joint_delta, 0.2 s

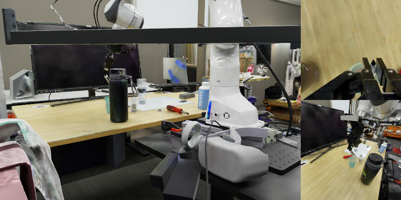R joints 42 4 -19 -133 38 148 100, 514 258 208, 13 38 -92, 95 -33 0, 14. Camera -585 776 286, 80 -58 -18, -59 -81 0

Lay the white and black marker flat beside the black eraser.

R499500499501499498500487
